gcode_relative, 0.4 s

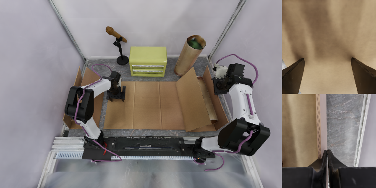R 330 -399 169, 51 -7 -86, 11 -98 14, 2. L 310 241 17, 19 0 -98, 3 -100 1, 80. Camera -98 6 853, 49 7 -87, 8 -100 -3

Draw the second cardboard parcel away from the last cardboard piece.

T1 G91 G1 X-0.2 Y-0.1 Z0.3 A0.2 B0.4 C-0.1 S0.0
T2 G91 G1 X0.7 Y0.8 Z0.0 A0.0 B0.0 C0.0 S80.0
